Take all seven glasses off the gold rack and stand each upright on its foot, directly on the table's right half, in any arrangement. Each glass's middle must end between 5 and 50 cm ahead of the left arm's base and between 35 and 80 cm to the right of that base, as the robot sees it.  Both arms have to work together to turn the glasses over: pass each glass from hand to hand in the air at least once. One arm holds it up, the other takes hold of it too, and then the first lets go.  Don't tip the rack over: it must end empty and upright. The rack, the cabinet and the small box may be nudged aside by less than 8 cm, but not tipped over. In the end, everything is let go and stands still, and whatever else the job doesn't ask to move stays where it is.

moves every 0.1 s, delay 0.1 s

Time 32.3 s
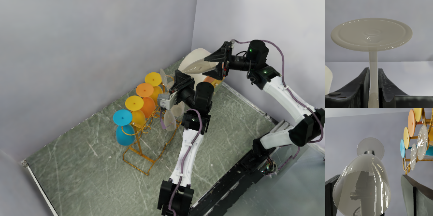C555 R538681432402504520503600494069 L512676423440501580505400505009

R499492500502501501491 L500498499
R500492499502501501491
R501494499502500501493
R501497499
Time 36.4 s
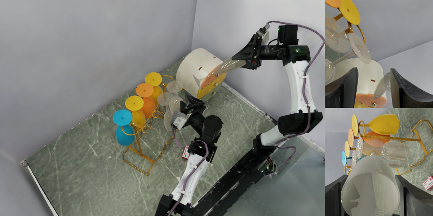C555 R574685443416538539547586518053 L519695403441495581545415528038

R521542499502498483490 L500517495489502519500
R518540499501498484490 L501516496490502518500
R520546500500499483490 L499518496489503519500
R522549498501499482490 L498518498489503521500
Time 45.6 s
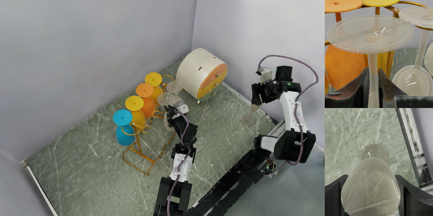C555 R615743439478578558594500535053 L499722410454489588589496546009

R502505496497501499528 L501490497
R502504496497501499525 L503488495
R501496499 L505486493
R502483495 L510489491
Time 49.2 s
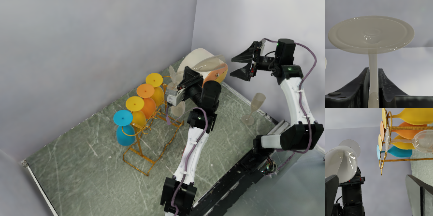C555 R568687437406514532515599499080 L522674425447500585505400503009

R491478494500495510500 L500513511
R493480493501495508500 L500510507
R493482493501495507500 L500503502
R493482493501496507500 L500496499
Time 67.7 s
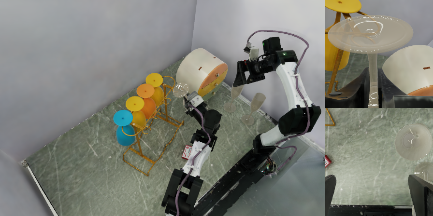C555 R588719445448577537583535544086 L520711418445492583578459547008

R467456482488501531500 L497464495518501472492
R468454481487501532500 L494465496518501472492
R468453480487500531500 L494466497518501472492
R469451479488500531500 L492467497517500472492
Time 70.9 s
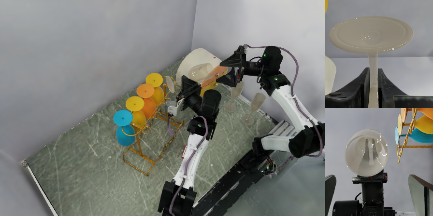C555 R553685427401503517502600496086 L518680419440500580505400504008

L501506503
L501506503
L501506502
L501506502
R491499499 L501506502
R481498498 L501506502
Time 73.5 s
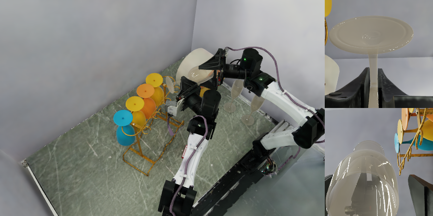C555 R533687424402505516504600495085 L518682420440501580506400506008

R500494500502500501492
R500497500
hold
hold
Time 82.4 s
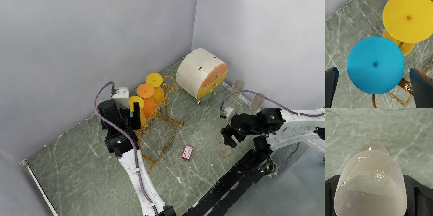C555 R573754394455580539563497577070 L457708381492555583600508504086

R497505500 L501513511
R497505500 L501511509
R498505499 L501510508
R498505499 L501508506
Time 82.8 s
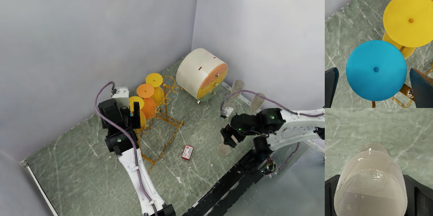C555 R572754394455579540564497577070 L457709383492555583600509504086

R499505499 L502507506
R500505498 L502507505
R501505498 L502507505500500501495
R501505498 L502507504500500501495
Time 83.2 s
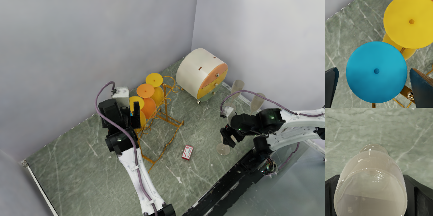C555 R572754395454579541564498577070 L457710383492555583600509504086

R502505498 L501504502
R502505498
R502505497 L500497500
R502505497 L500497500
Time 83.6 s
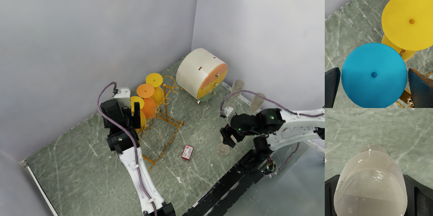C555 R572754395454579541564498576070 L457712384491556583599510504082

R502505497 L501498499500500500478
R502505498 L501499499500500500478
R502505498 L501499498500500500484
R502505498 L501499498500500500486
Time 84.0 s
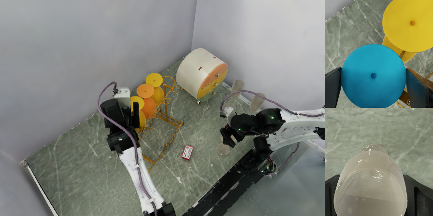C555 R572754395454578541564498576070 L457712384491555583599510504075

R502505497 L501499498500500500486
R502505497 L501499498500500500486
R502505497
R502505497 L501499498
R502505497
R502505497
R502505498
R502505497
R502505497
R502505497
R502505497
R502505497
R502505497
R502505497
R502505497
R502505498
R502505497
R502505497
R502505497498499498518 L499495501
R502505497498499498518 L498490501
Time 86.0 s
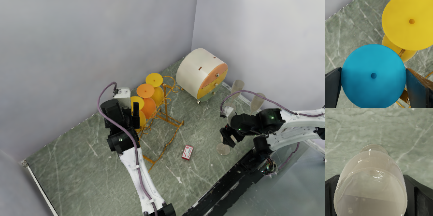C555 R572754395454578541564498576070 L457712384491555583599510504075

R502504497498499498516 L497486502
R499498497 L496482503
R502488496 L493487507
R505480494 L491497509
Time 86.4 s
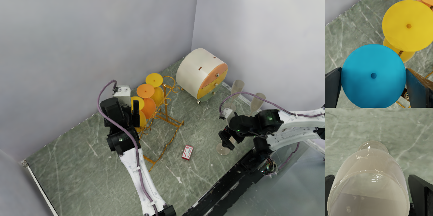C555 R572757394456580540564497577087 L457706383490553584599511505075

R509470492 L488505510497500498490
R511460490 L487508511497500498490
R513454493501502503500 L486505511
R516451496501503502500 L486502511
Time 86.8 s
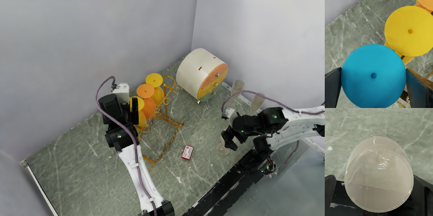C555 R573751390454581536561500579087 L456706385490555583599510505075

R509453508498505505500 L482500513
R500456517495506507500 L477500514
R492465523492506509460 L469496520503499497490
R486470518490500510460 L463493525506498495490
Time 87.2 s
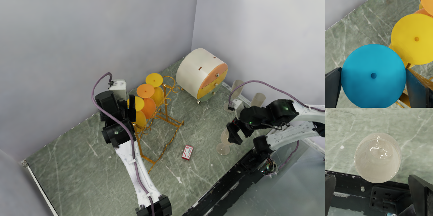C555 R575738392452580536568508573082 L453704388490555583599510505075

R482476508492493510470 L467493523506497495490
R475475507492491513500 L467490525510495492490
R470472508491491516500 L469486526514494489490
R473472509493493515500 L474485523513495490490
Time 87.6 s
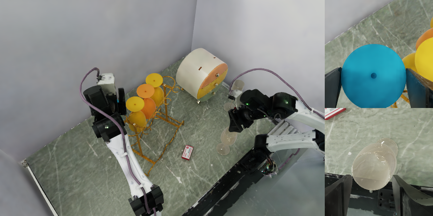C555 R573735397449581530571519568047 L445702394488550586599507509075

R470469513493493517500 L474481525516494488490
R467467514493492519500 L477479526518493486490
R464462519491494521500 L481476527521493482490
R461459523491495522500 L482475526522493479490
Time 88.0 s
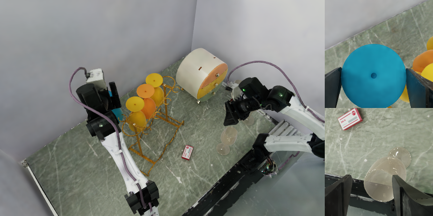C555 R567731402442578522570534563047 L441698400488542590599495516075

R460456522491494523500 L485476525522493478490
R461455523491494523500 L487482524521494477490
R462454524491495523500 L489487523519494476490
R463452524492496523500 L492484519519495477490
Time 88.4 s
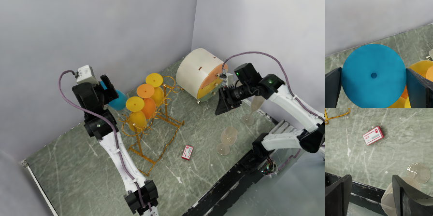C555 R558726411432572512565552555047 L440692407487528595594473521075

R471458517495496520500 L493478513517496483490
R472458517494497519500 L495474511518496484490
R472457519493497519500 L498470509518496484490
R476459518495498517500 L498473507516496487490
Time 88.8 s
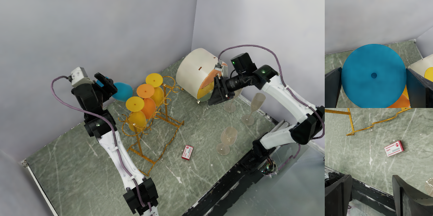C555 R549720418423563505557566549047 L441691413487521597586453521075

R474459520494498517500 L501470506517496485490
R473458520493498518500 L503466505518495483490
R477460516495498516500 L503467503517496486490
R475460519494498517500 L507467504516496485490
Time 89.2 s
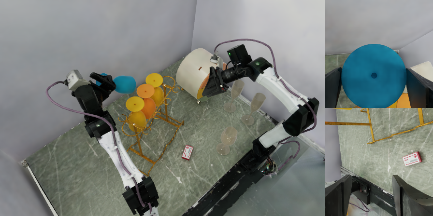C555 R542714425417555500550576541047 L442689416486514598576438520075

R474458519493499517500 L509468505516497484490
R477460516495499516500 L508471503514497487490
R475459519494499517500 L511472504514498484490
R475458519492499518500 L513472504514498481490
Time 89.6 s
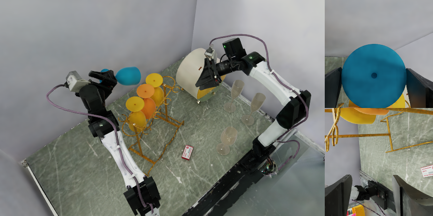C555 R535709431412546496543585532047 L446685419485508599565425516075

R470453523491499520500 L518472505513499477490
R467452525490500521500 L522472505513500475490
R476458517494499517500 L516475502511500482490
R477456515494499518500 L517477501510501481490
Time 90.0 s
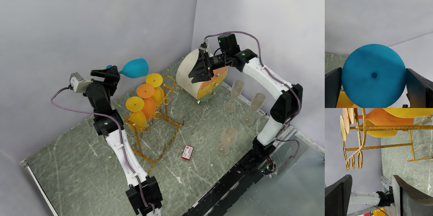C555 R526704438406535494533593518047 L452681422486505599548413511075

R475453514494499519500 L519478501509501480490
R472452516493499520500 L524480502508503477490
R473455516494499519500 L527481502507504478490
R477458511495498517500 L524483501506504480490
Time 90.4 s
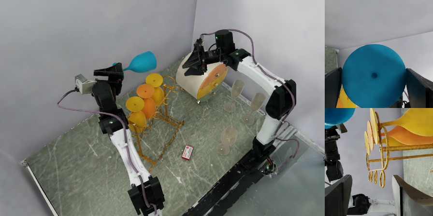C555 R519699444403523494522597506047 L460678423489504599530405507075

R482458507498498515500 L518485499505503483490
R486459504500498514500 L514487498504502486490
R488462502501498512500 L512489498503502489490
R491467501502498511500 L511490498503502491490
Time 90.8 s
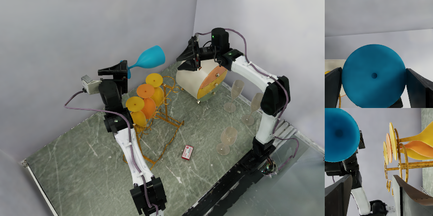C555 R512694448401513493513599497047 L466675424493503600515401504075

R492471501502498509500 L510491498503502492490
R493473500503498509500 L508492498502502493490
R495474499504498508500 L506491497503501495490
R495475498504498508500 L506490497503501496490
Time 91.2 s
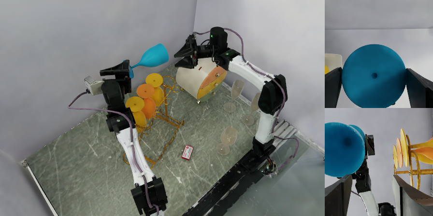C555 R509692450401508493508599492047 L469675424495504600508400504075

R495475498504499507500 L506490497503501496490
R496476498505499507500 L505489497503501497490
R498477497505499506500 L503489497503501498490
R499479497506499505500 L502489496503501499490
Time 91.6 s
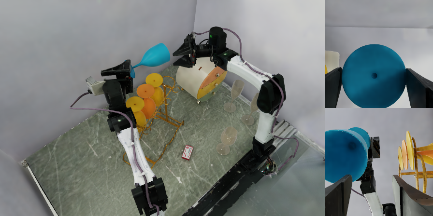C555 R508691450400505493506599490047 L470675424496504600505400504075

R500480497506499505500 L501490496
R500481497507499505500 L501489496
R500482497506499504500 L501490497
R500484497506499504500 L500491497
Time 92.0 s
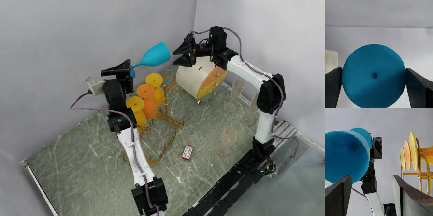C555 R508689451400503493504599491047 L471674424496504600504400504075

R500489497504499503500 L500493498
R500497498 L500495499
R500501498 L499496500
R500502499 L499496500
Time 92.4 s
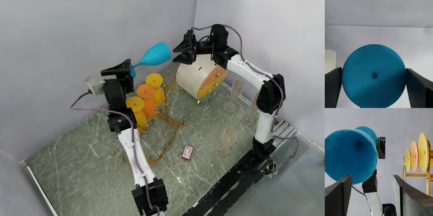C555 R508685450400500492501600496047 L471673423496503600503400503075

R500503500 L499497500
R500503500 L499497500
R500503500 L499498500
R500503500
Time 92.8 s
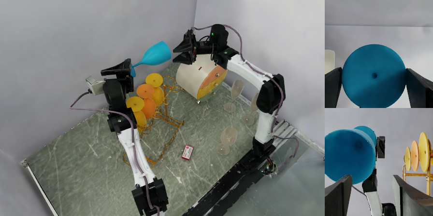C555 R508685450400500492501600496047 L471672423496502600504400502075

R500503500
R500503500
R500503500
R500502500
R490502497500499499500
R482501494
R482501495
R481498496500499499500
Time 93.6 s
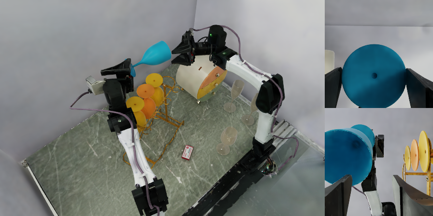C555 R505686448401501489501600495047 L471672423497502600504400502075

R485494501
R485491502502502501500
R487493502502503500500
R488495501502503500500
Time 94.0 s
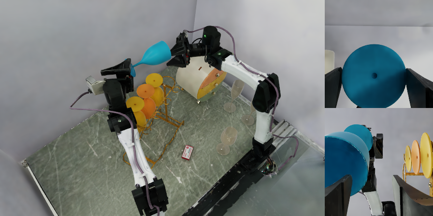C555 R500686446401501486502600494047 L471672423497502600504400502075

R489495502501503500500
R489494503502504500500
R489494504502504500500
R490494504502504500500
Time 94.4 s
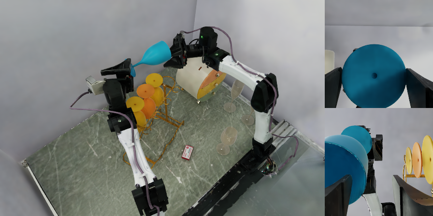C555 R497686444401502486503600495047 L471672423497502600504400502075

R494494505501503501481
R496495506501503501481
R498494506501503501486
R498494506501503501500
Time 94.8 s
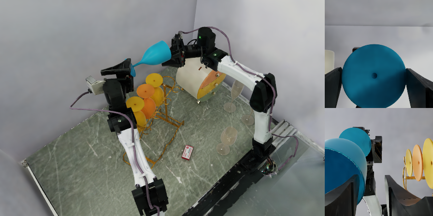C555 R495686444401502486503600495028 L471672423497502600504400502075

R498493506501503501500
R498493506501503501500
R499494505501503501500
R500496504501502500488
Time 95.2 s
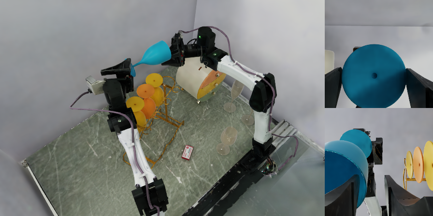C555 R495686445401501487502600495028 L471672423497501600504400502075

R500498502500502500488
R501499501500501500491
hold
hold
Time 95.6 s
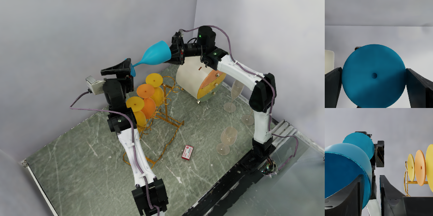C555 R495685445401501489502600496016 L471672423497501600504400502075

hold
R501501499500500500484
R501501499500500500484
R501501499500500500491
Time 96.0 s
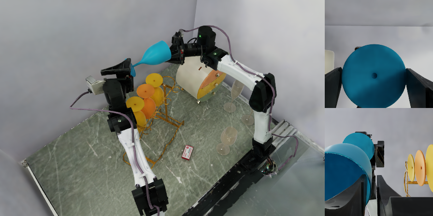C555 R495685445401501489502600496007 L471672423497502600504400502075

hold
hold
hold
hold
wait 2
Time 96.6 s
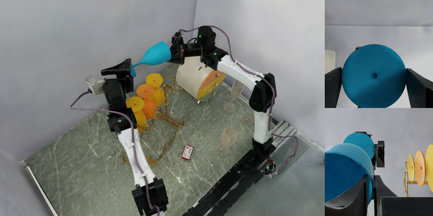C555 R495685445401501489502600495005 L471672423497502600504400502075

hold
hold
hold
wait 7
L500498500501500500514
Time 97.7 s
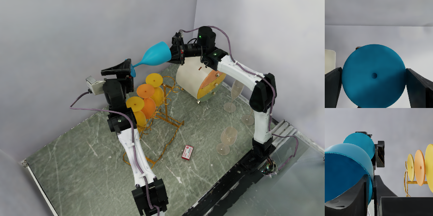C555 R495685445401501489502600495005 L471673423497502600504400503075

L500499500500500500513
L500499500500500500511
L500503500
L500503500
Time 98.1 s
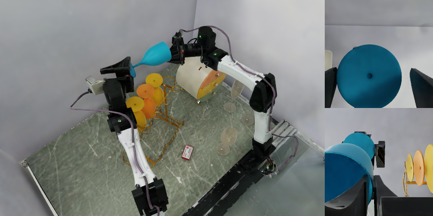C555 R495685445401501489502600496005 L471671423497501600503400501086

L500503500
L500503501
L491503492
L481503484
R510497494501497498496 L480507478498502507500
R520496489503496496496 L479510472496502513500
R532493482506494494496 L488512475496503518500
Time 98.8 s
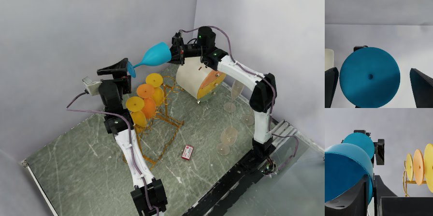C555 R495686445401503488503600496005 L467672421497501600505400501086

R543488478509492494496 L502513481495505519500
R549486474511491494496 L510519488494507519500
R537490479508492496496 L508522493493505514500
R536495479508491494496 L508527494492505514500
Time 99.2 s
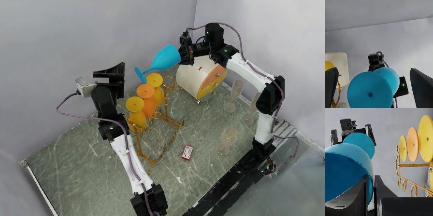C555 R506684440402511485510599502005 L465671415500500600522402500086

R536497479509491493496 L507528494491505516500
R537497481509491493496 L508528493491505516500
R543495478510491494496 L508529490490505519500
R547496475511490493496 L509530488489506521500
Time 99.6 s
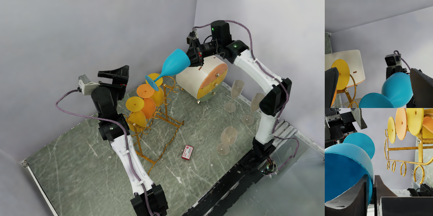C555 R515685437404520480518598510005 L466675414503502600536407501086

R537496477509491495496 L508528489490505517500
R538500478509492494496 L508529489490505517500
R539509478509492492496 L507531489489505518500
R535509482507493493496 L507530490489504515500
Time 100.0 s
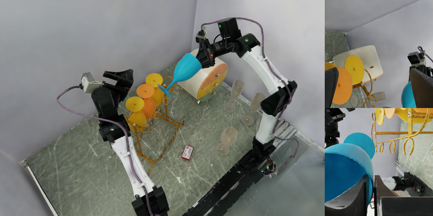C555 R526685432407530478525594521005 L468678411506506600553415502086

R537513485509494492496 L507531490489505516500
R536521488510495491496 L507530490489505516500
R536525490511496489496 L507528489490505516500
R535529493513498489496 L508527488490505517500
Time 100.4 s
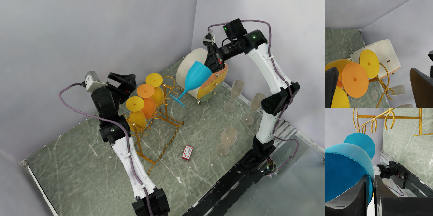C555 R537689429411540477532590531005 L467683410507512599566425504086

R533534494514500488496 L508525487490505518500
R531538497513501488496 L508525487490505518500
R528540502514502488496 L509526487490505518500
R526541508515502489496 L510526488490506518500
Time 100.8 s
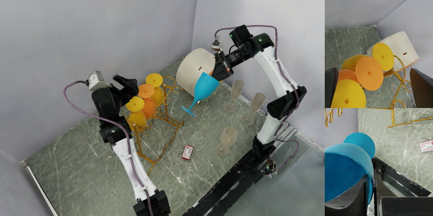C555 R547699426417553483543581541005 L466687407507517598578438505086

R523541511515503489496 L511526488490506517500
R523540513517503489496 L512527488490506518500
R523538514518503489496 L511528488489506519500
R521533514517503490496 L511527488490505517500
